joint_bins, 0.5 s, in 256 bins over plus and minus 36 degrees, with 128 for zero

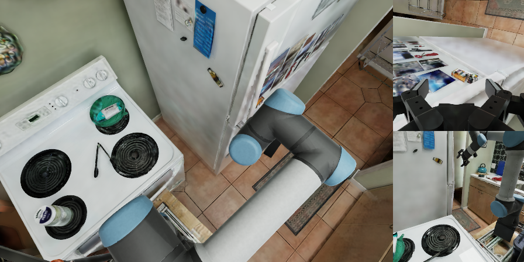R joints -199 -87 80 -312 78 -101, 555 9 418, 76 -4 -65, -65 3 -76, 85. Camera 139 33 1099, 34 20 -92, 50 -86 0

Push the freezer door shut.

128 128 128 128 128 128 255
